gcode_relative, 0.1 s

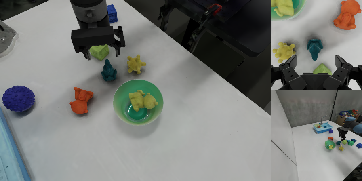R 566 -37 121, 0 0 -100, 84 -54 -1, 82. Camera 713 280 533, -31 -33 -89, -75 66 1

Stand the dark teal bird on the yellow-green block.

G91 G1 X-0.4 Y2.3 Z-12.8 A0.0 B0.0 C0.0 S82.3
